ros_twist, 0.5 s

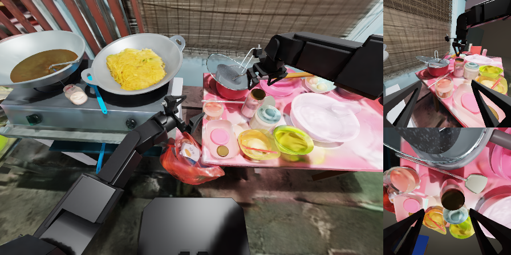R 674 -259 68, 1 0 -100, 29 -96 0, 88. L 553 17 76, 64 -76 0, -76 -64 1, 100. Base. Camera 218 27 491, 51 -1 -86, 0 -100 1

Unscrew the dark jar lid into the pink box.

right_twist: {linear: {x: -0.017, y: -0.007, z: -0.035}, angular: {x: -0.01, y: 0.05, z: -0.02}}
right_gripper: {position: 0.088}
left_twist: {linear: {x: 0.000, y: 0.000, z: 0.000}, angular: {x: 0.00, y: 0.00, z: 0.00}}
left_gripper: {position: 0.100}
cmd_vel: {linear: {x: 0.000, y: 0.000}, angular: {z: 0.000}}
